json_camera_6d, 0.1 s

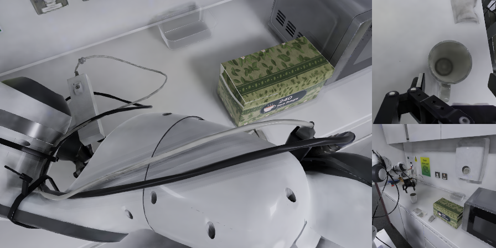R -169 71 720, 44 33 84, 33 81 -49, 88. Camera 785, 0 -50 -86
{"arm": {"position": [-0.169, 0.071, 0.720], "rotation": [0.837, -0.491, -0.244, 0.332, 0.808, -0.488], "gripper": 0.088}}

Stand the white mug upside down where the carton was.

{"arm": {"position": [-0.168, 0.078, 0.746], "rotation": [0.796, -0.508, -0.330, 0.325, 0.818, -0.475], "gripper": 0.088}}
